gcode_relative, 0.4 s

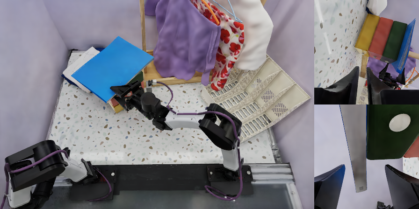R 308 198 228, 71 70 -5, -3 -4 -100, 73. L 82 411 120, 94 4 -34, 34 12 93, 14. Camera -157 31 973, 48 -1 -88, -1 -100 1

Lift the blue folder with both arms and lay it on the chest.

T1 G91 G1 X-14.2 Y-15.9 Z3.4 A-0.3 B0.2 C0.0 S74.0
T2 G91 G1 X0.0 Y0.0 Z0.0 A0.0 B0.0 C0.0 S14.0
